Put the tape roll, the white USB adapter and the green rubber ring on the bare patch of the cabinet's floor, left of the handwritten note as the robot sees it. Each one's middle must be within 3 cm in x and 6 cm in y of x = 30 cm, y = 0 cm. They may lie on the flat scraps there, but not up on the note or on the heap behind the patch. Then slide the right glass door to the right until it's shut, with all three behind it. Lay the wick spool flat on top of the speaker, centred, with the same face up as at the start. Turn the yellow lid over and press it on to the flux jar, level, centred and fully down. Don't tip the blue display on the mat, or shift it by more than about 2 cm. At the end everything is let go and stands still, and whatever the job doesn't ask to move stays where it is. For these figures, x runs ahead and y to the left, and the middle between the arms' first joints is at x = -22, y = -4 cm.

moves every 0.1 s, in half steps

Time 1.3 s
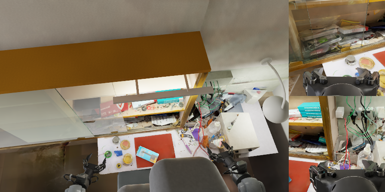C564 R590792323474559576595503530090e614723175 L428828314519557580597501476089e424750173

R498502501e503500503
R493506502500496500500e512498509
R484510506500490500500e526498519
R475516508498486500500e542498531
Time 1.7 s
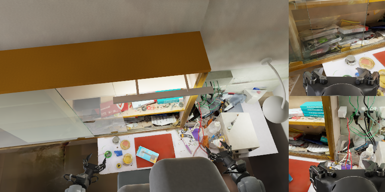C564 R588794323471559575594503534090e618723178 L428828314519557580597501476089e424750173

R466522512498480500500e554496542
R460526513499476498500e565494555
R454532511497474497500e572490567
R448536510495470495500e577488581
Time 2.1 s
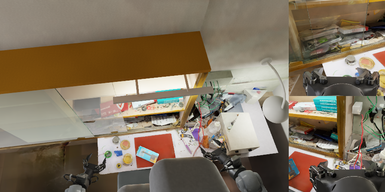C564 R580799326460561568587502549090e630721189 L428828314519557580597501476089e424750173

R446542510495466495500e578486595
R445546507496462493500e576480609
R446550501494460490500e573474621
R450552496494458490500e567470632
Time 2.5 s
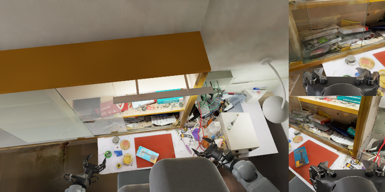C564 R569808327447565554572500570090e644717211 L428828314519557580597501476089e424750173

R454556493495456488500e556466643
R461562491494456484500e545460653
R468560488492454482500e531456660
R478558488495452480500e516452662
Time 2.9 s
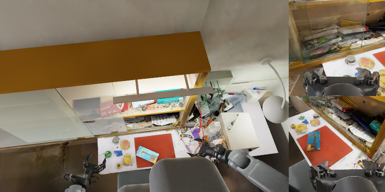C564 R561820325440573534547498588090e652709240 L428828314519557580597501476089e424750173

R490558491495452478500e499448664
R502558492495454476500e483446663
R506554493495454476500e467444661
R521546505498454475500e452440653
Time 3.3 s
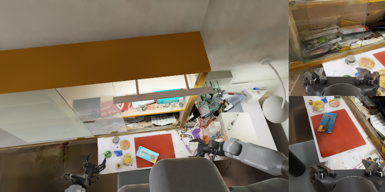C564 R562831323444582513516496599090e648699271 L428828314519557580597501476089e424750173

R527538517500454475500e438442645
R533536518500456473500e426444634
R535528527501458471500e417448622
R535520533502460474500e412450608
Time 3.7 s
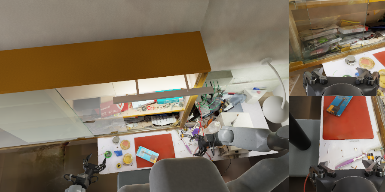C564 R568837327458591498486495599090e634688297 L428828314519557580597501476089e424750173

R533512541504462476500e407454595
R535508543504466476500e406458582
R529502548504468476500e409462568
R526496547503470478500e414468557
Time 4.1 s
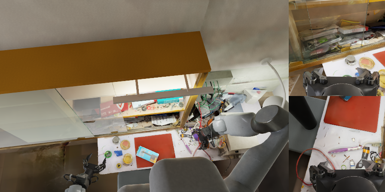C564 R574838335474596492463497593090e617680312 L428828314519557580597501476089e424750173

R518494545504474483500e421472545
R515494539504478484500e432478535
R513492532503482488500e444482526
R508492525502488492500e459486517
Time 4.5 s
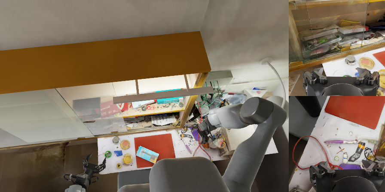C564 R576837342484598491450499586090e605676319 L428828314519557580597501476089e424750173

R506496516501494494500e477492509
R502498507e491498504
R501500502
hold
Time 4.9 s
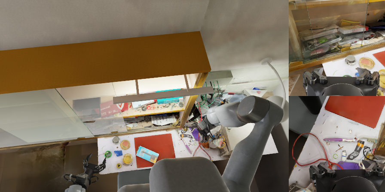C564 R576837343485599491448500585090e602676320 L428828314519557580597501476089e424750173

hold
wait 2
R502506500500498500460
R500512500500498500460
R498516500500498500460
